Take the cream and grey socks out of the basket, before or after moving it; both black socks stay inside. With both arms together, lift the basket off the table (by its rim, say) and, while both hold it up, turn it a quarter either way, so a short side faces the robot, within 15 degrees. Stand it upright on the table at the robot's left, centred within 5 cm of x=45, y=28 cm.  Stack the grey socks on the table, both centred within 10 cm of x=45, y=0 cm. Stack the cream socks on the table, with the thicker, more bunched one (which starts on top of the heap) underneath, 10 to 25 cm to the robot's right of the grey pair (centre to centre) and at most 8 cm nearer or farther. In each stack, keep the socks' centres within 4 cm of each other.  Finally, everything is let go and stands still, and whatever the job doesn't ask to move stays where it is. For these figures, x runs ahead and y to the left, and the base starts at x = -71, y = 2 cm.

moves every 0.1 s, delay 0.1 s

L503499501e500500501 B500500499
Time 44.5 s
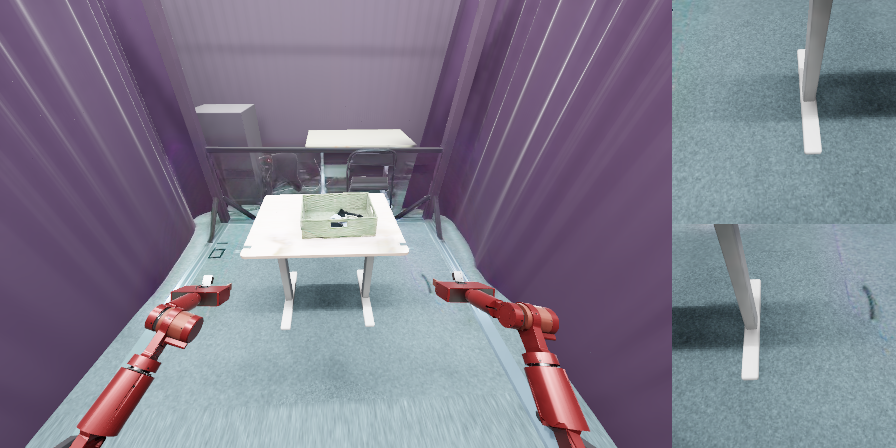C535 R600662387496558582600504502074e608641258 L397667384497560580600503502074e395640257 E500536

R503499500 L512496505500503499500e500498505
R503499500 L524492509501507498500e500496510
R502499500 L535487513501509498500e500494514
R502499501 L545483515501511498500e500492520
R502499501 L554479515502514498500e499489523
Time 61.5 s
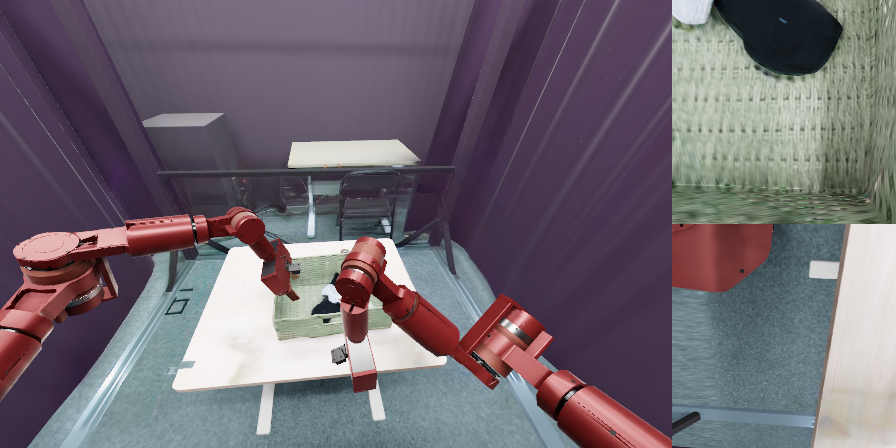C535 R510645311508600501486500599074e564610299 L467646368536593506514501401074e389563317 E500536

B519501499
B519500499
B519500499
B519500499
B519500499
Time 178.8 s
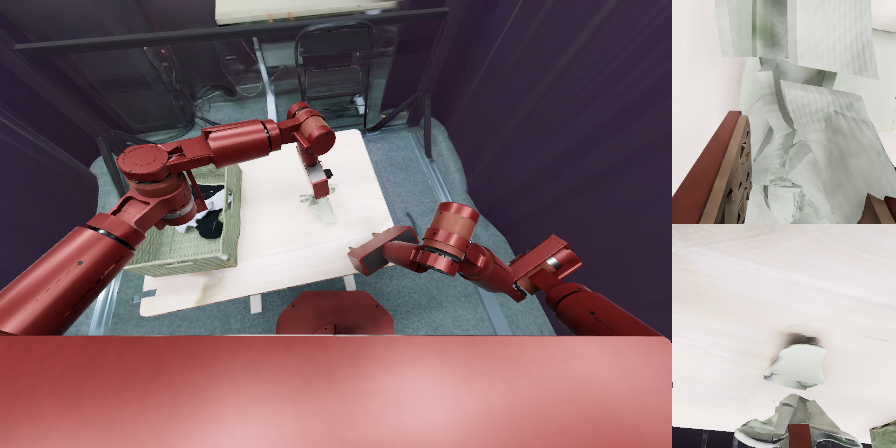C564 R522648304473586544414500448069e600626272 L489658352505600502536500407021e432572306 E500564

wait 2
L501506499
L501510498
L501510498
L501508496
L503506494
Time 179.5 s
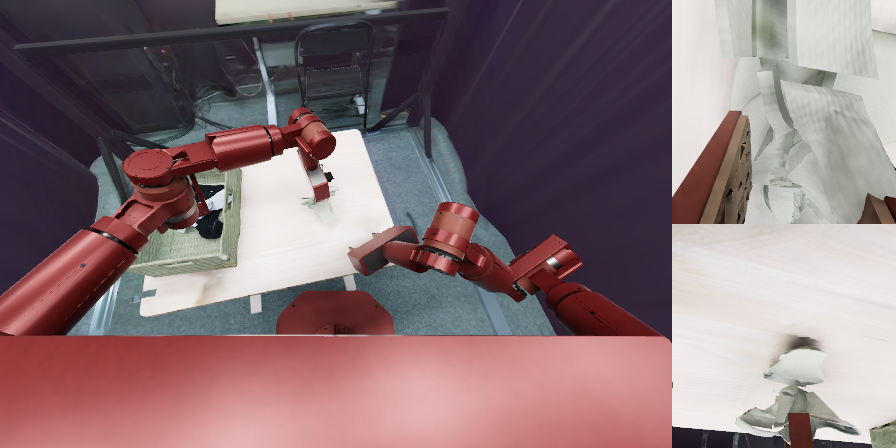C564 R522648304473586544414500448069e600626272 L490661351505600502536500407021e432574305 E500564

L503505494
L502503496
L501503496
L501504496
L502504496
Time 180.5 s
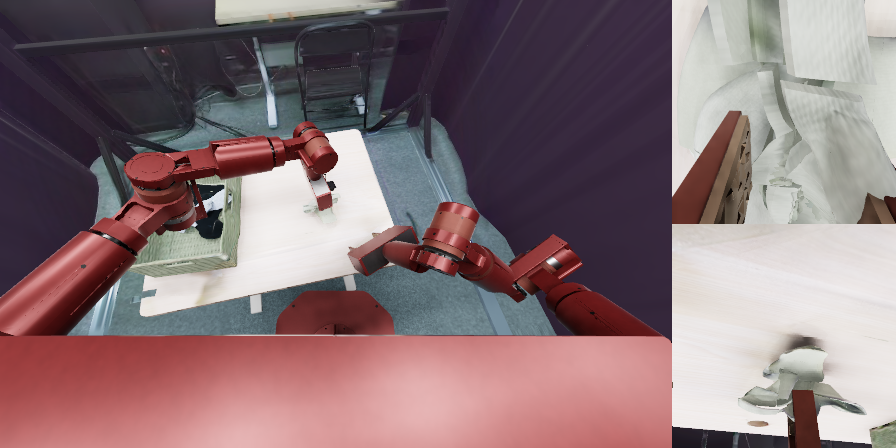C564 R522648304473586544414500448069e600626272 L491665346505600502536500407021e432575305 E500564

L501502498
L501503498
L501503498
L501502498
L501502498
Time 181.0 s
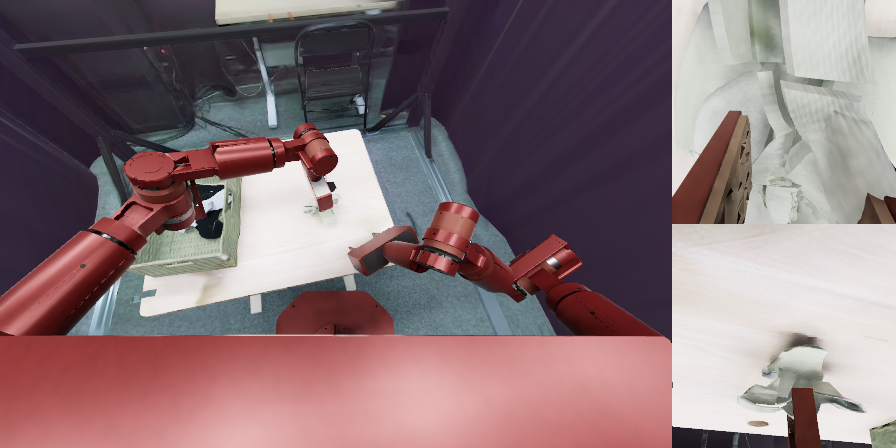C564 R522648304473586544414500448069e600626272 L492666346505600502536500407021e431575305 E500564

L501503498
L500503498
L501502499
L501503499
L500503498
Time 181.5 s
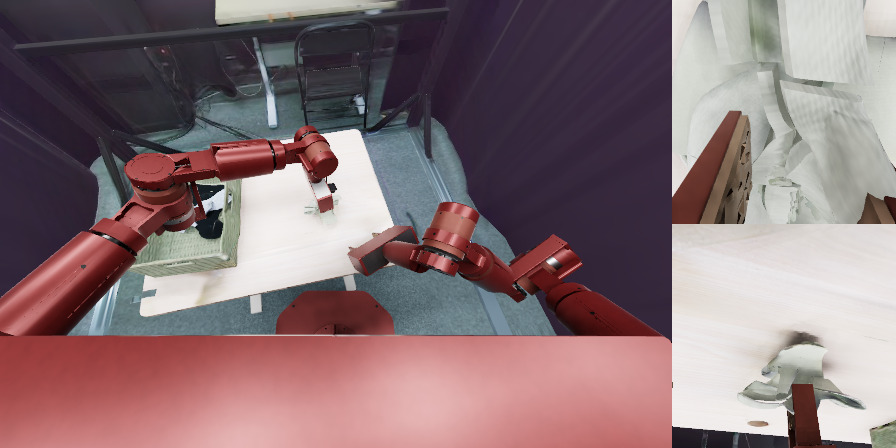C564 R522648304473586544414500448069e600626272 L492667346505600502536500407021e431576305 E500564

hold
hold
hold
hold
L500500499500500500514
L501500499500500500511
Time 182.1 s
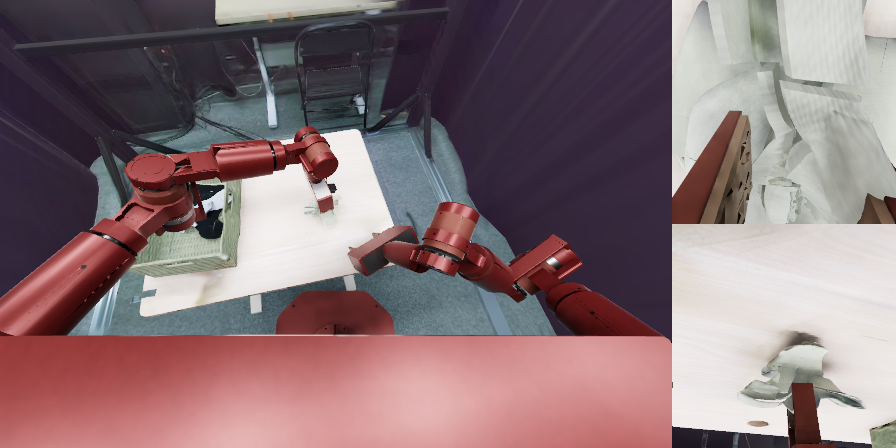C564 R522648304473586544414500448069e600626272 L492667345505600502536500407030e431575305 E500564

L500498500500500500519
L500495500500500500515
L500491500500500500512
L500488500500500500509
L500490500
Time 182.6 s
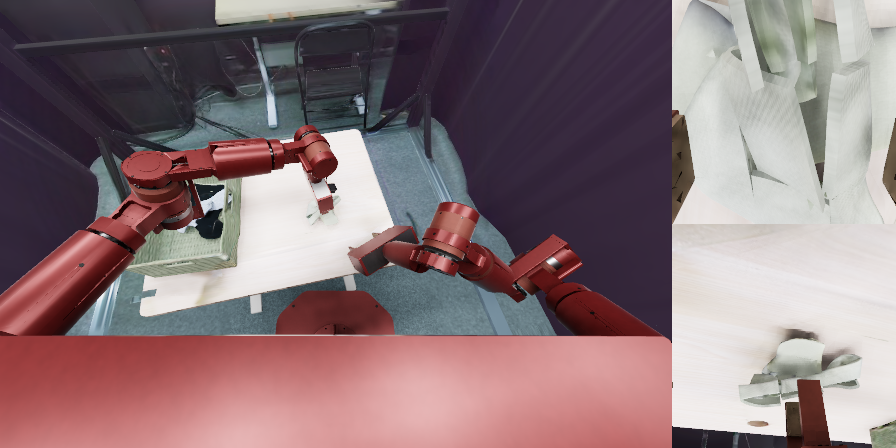C564 R522648304473586544414500448069e600626272 L492665345505600502536500407057e430574305 E500564

L500490500500500500505
L500487501500500500505
L500486501
L500486500
L500486500
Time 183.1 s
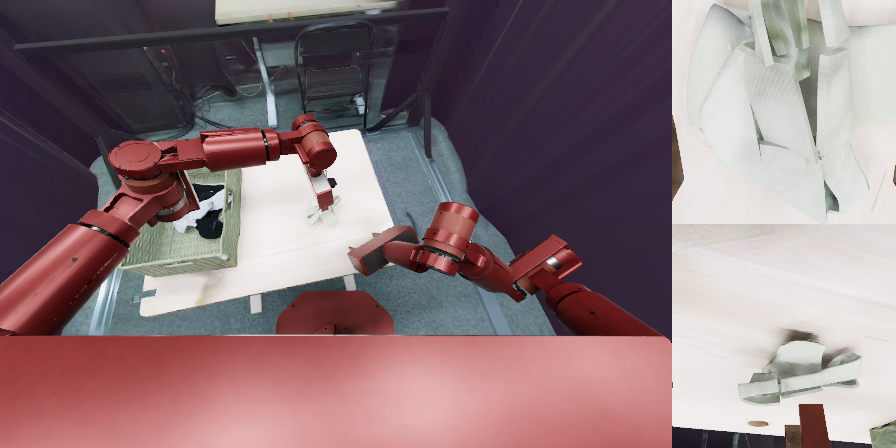C564 R522648304473586544414500448069e600626272 L492657345505600502536500407062e429570307 E500564

L501486500
L500486501
L500486501
L500487500
L500487500
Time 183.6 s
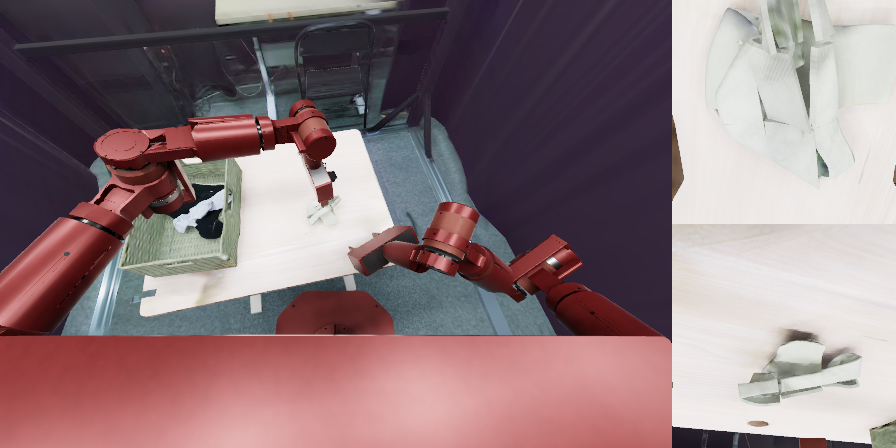C564 R522648304473586544414500448069e600626272 L492651345505600502536500407062e427566308 E500564

L500490500
L500496500
hold
Le501495501
Le501495501
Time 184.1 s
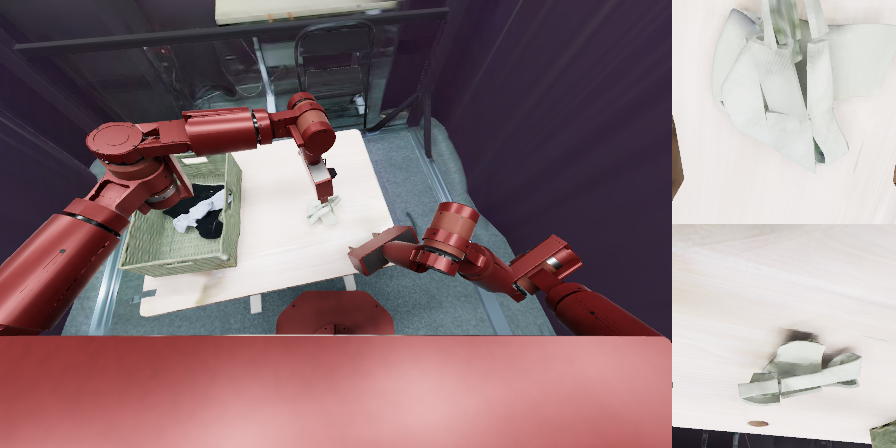C564 R522648304473586544414500448069e600626272 L492647345505600502536500407062e427564309 E500564

hold
hold
hold
hold
hold
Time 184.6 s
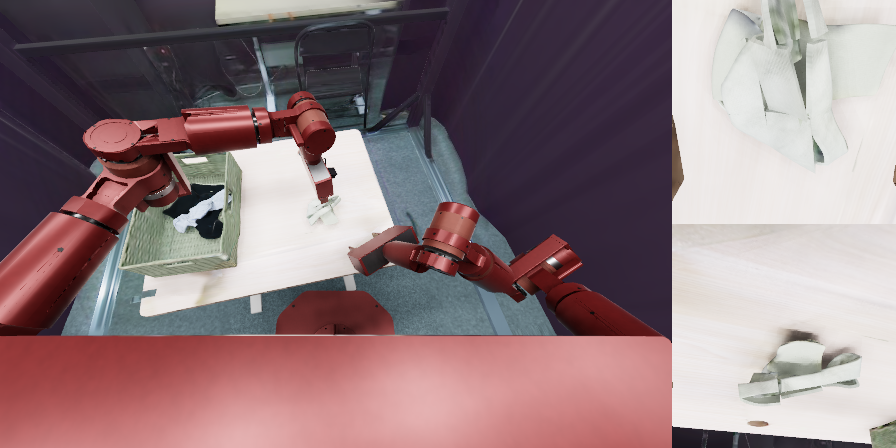C564 R522648304473586544414500448069e600626272 L492647345505600502536500407062e427563309 E500564

hold
L497500501e497500501
L489501503499498499500e487502503
L477501506498495498500e474504505
L466501508498493496500e460506505
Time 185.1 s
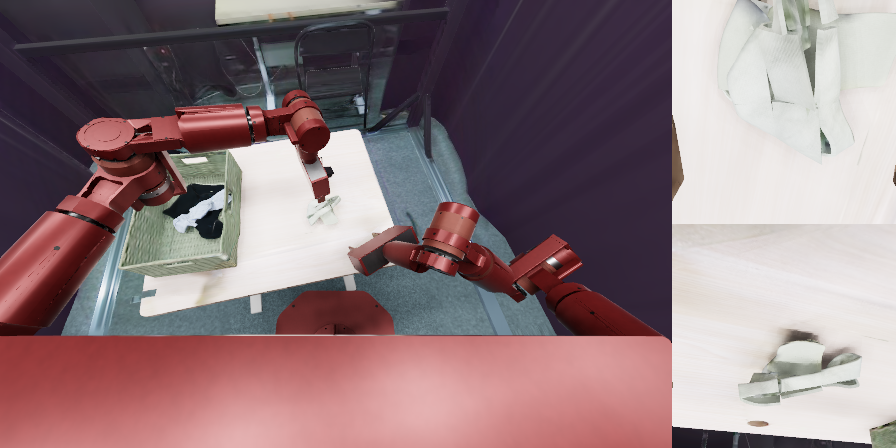C564 R522648304473586544414500448069e600626272 L488647346506600501538499408062e422564309 E500564

L456500509498491495500e448508504
L446498511498489495500e440510500
L439496510499488494500e433510494
L433493508500487494500e427509487
L428490505502486494500e425509478
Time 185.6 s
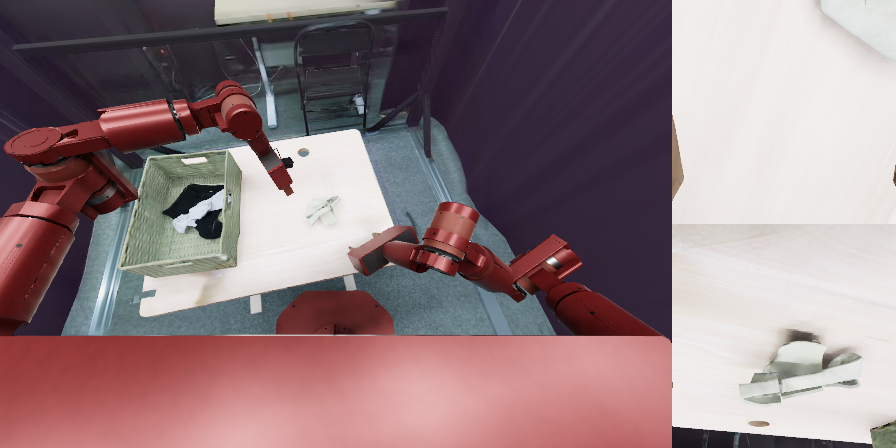C564 R522648304473586544414500448069e600626272 L461645351516599501555492417062e391568308 E500564

L425487502503486494500e425507470
L423484498504486495500e428504462
L424481495506485497500e433502456
L426480491507486498500e440500452
L431479488507487499500e448498450
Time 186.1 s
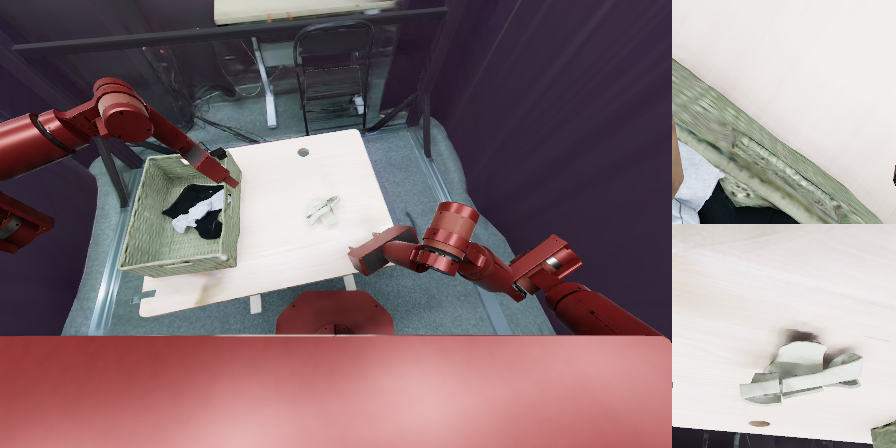C564 R522648304473586544414500448069e600626272 L418635350523596517576493435062e352570288 E500564

L438480485507488500500e457496451
L448481485506490500500e466495455
L458484486505492501500e475495462
L470488488504494501500e483496472
L483493493503496501500e490497483
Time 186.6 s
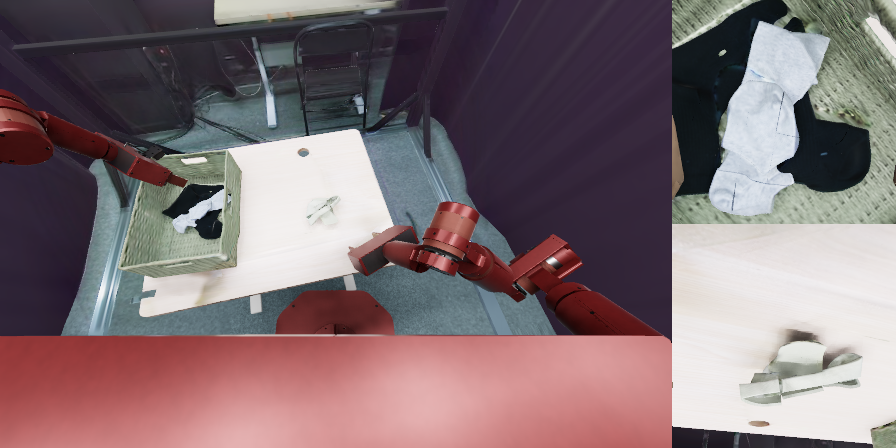C564 R522648304473586544414500448069e600626272 L394626343519593530585499448062e335568269 E500564

L494498498e497499494
hold
hold
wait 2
L499508500498502500500e501502502
L497526500495506501500e504506505
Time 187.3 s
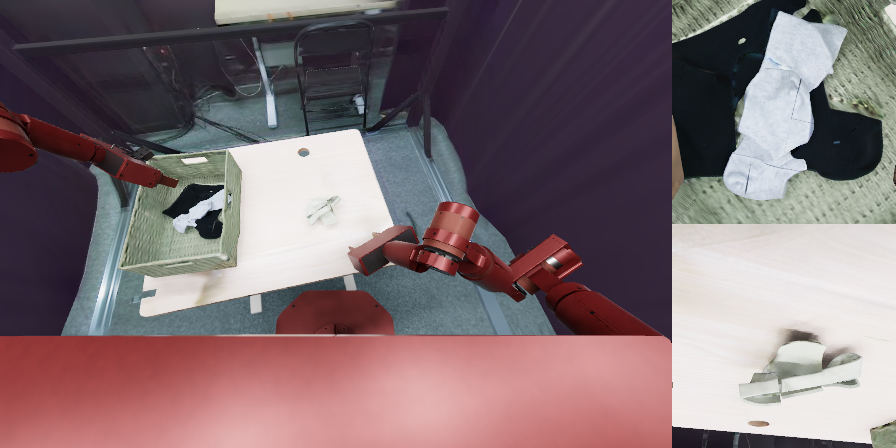C564 R522648304473586544414500448069e600626272 L391625342518593531586501449062e333569265 E500564

L494546499492509503500e507511508
L491559496491511504500e509514510
L491561492491511503500e509516509
L490553491492509502500e509514507
L494535493494506501500e506510505
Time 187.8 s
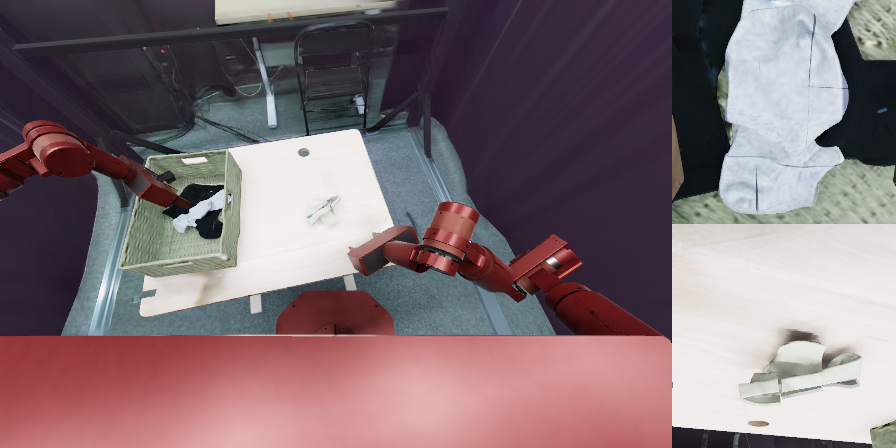C564 R522648304473586544414500448069e600626272 L386653340517598514574496433062e336574269 E500564

L498513497498502501500e503504502
L500503499
hold
hold
hold
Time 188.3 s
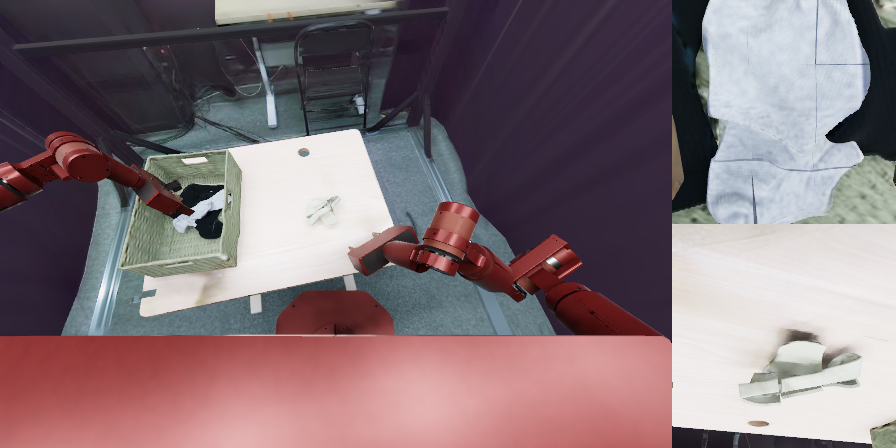C564 R522648304473586544414500448069e600626272 L385657339516598511573496432062e338576270 E500564

L500502498500500501500e501501500
L501506494500501505500e502505501
L502511490501502509500e504509502
L504513488502502512500e506513501
L506511489505501513500e507516501
L510506492508501511500e507517499
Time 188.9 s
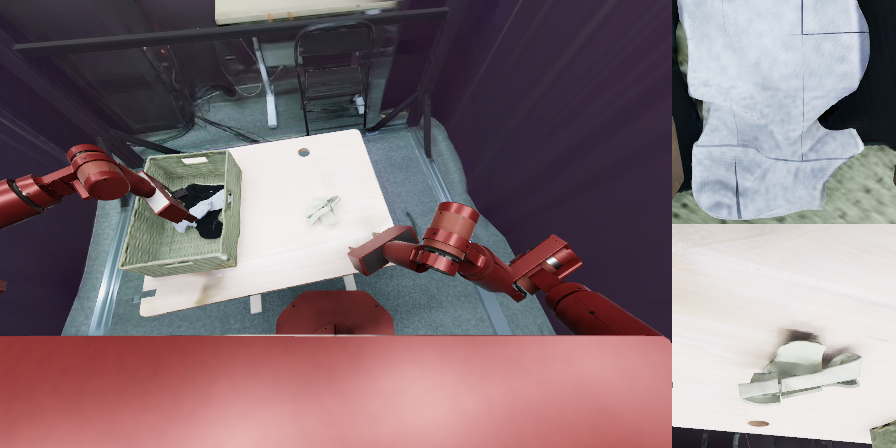C564 R522648304473586544414500448069e600626272 L387662335499599516572512431062e340581270 E500564

L512502495509501509500e507517499
L514499498509500507500e507515500
L513497499508500504500e506512499
L508497499505500502500e503507498
L503499499e501502500
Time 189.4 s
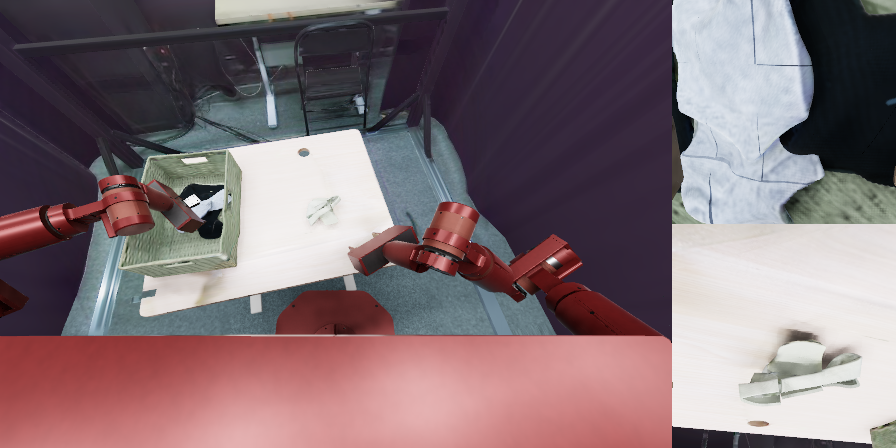C564 R522648304473586544414500448069e600626272 L392661333489595530570529434062e343587270 E500564

hold
hold
hold
hold
L501504501501499504460
L501507501501498507460
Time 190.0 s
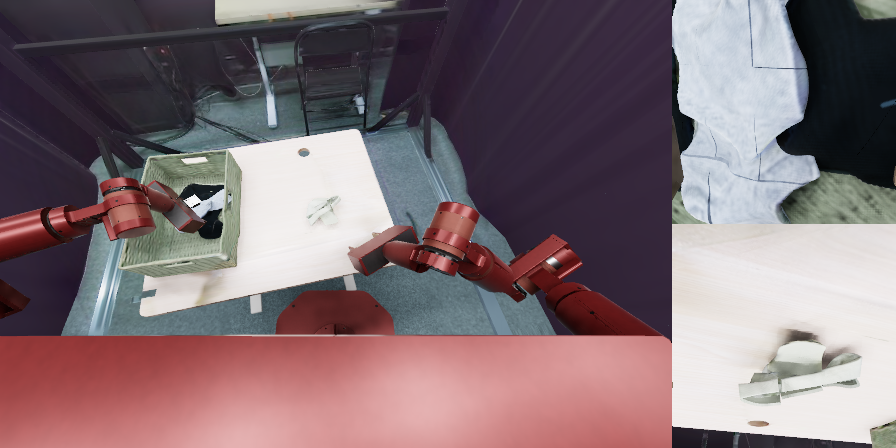C564 R522648304473586544414500448069e600626272 L393661333487594531570531435049e344588270 E500564

L502507500500499507487
L502504500500500504500
L501504500
L500506500
L500506500e503508496
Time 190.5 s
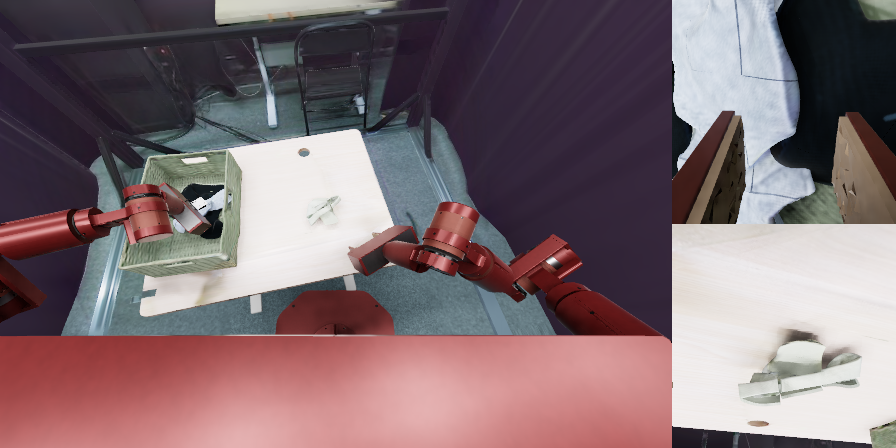C564 R522648304473586544414500448069e600626272 L394664334480593531568537436025e348591273 E500564

L500505500e503508496
L500505499
L500504500
L500504500
L500503500
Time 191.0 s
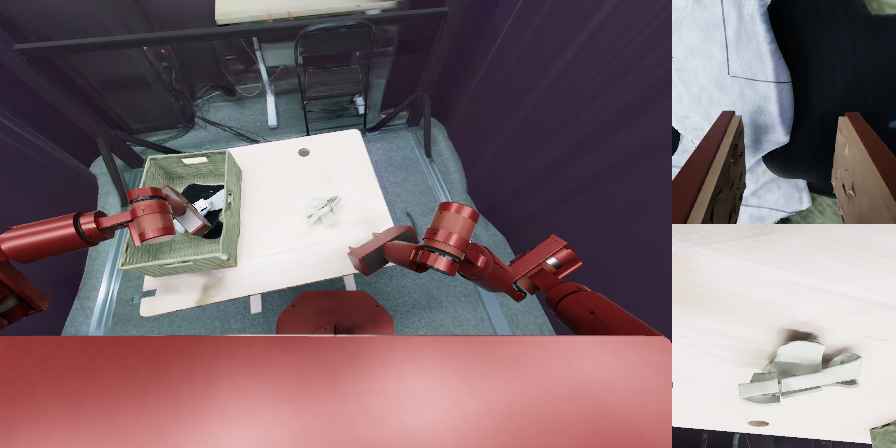C564 R522648304473586544414500448069e600626272 L393666334479593531568537436024e348593272 E500564

L500503499
L500504500
L500503500
L501503500
L501503500e503507497
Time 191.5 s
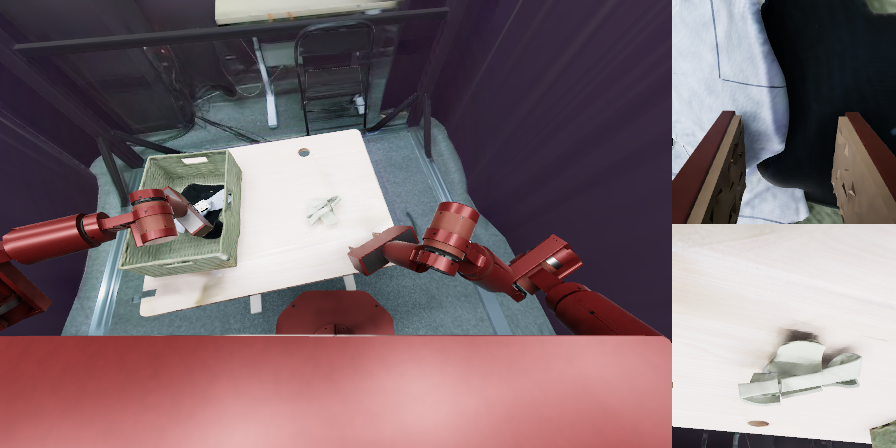C564 R522648304473586544414500448069e600626272 L393668334479593531568537436024e348594272 E500564

L500503499e503507496
L500504499
L500504500
L500503500
L500503500
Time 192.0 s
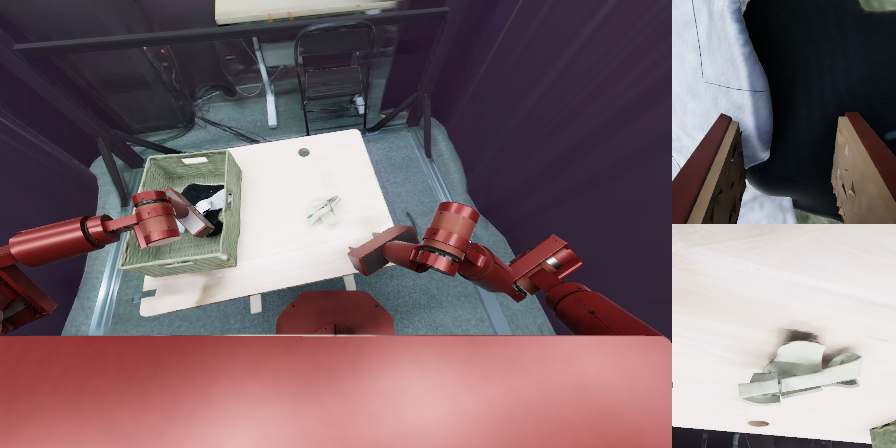C564 R522648304473586544414500448069e600626272 L393669334479593531568537437024e349596271 E500564

L500502499
hold
hold
hold
L501502500
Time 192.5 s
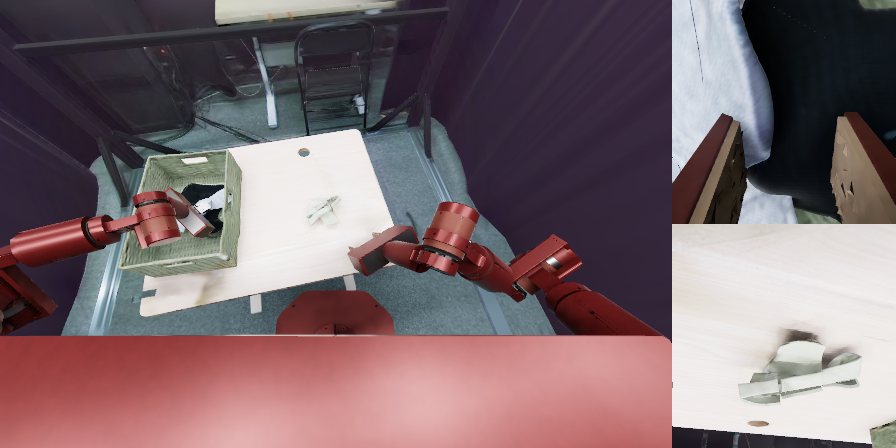C564 R522648304473586544414500448069e600626272 L393669334479593532568537437024e349596271 E500564

L501503500
L500502499500500500477
L500501499500500500477
L500501499500499500490
L500500500500499500491
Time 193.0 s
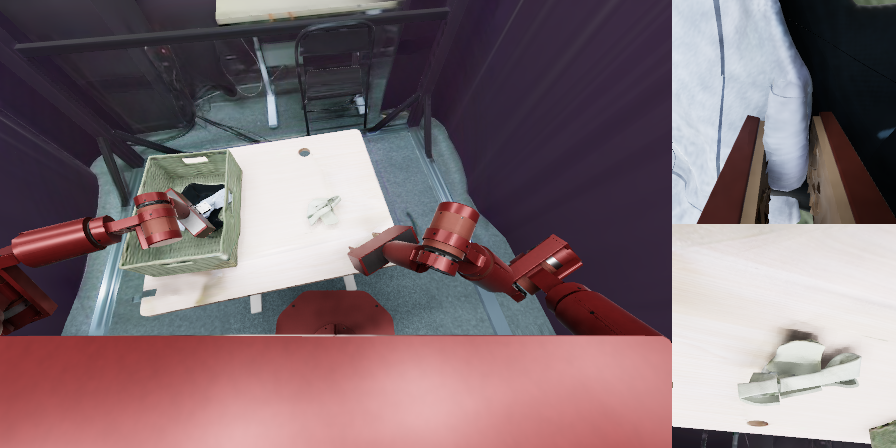C564 R522648304473586544414500448069e600626272 L393670334479592532568537436010e349596271 E500564

L500500500500500500491
L500500500500500500491
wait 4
L500498500
L500495500
L500492500
L500490500
